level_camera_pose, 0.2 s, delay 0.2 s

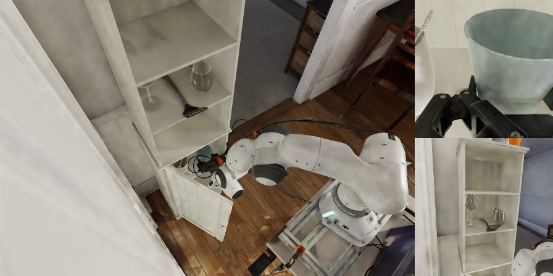R -24 1326 714, -51 33 80, 84 0 54, 73. Camera 1396, 0 85 53, 100 0 0
R494831429449533580584500554073

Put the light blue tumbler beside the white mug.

R495834429449534579584500554033
